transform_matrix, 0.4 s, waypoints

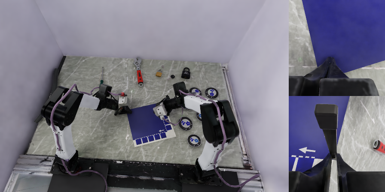R 351 -94 51, 5 77 -63, 63 47 62, 9. L 319 62 20, 2 -92 -40, -100 -2 -1, 0. Camera -133 -42 920, 53 3 -85, 6 -100 1
right matrix: -0.778 0.626 0.053 0.351 0.431 0.469 0.771 -0.094 0.458 0.623 -0.634 0.051; gripper: 0.009
left matrix: 0.004 -1.000 0.023 0.319 -0.400 -0.023 -0.916 0.062 0.916 -0.005 -0.400 0.020; gripper: 0.000

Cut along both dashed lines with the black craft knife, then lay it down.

right matrix: -0.756 0.654 0.036 0.334 0.458 0.490 0.742 -0.097 0.467 0.577 -0.670 0.042; gripper: 0.000
left matrix: 0.075 -0.997 0.028 0.313 -0.463 -0.059 -0.885 0.073 0.883 0.053 -0.466 -0.001
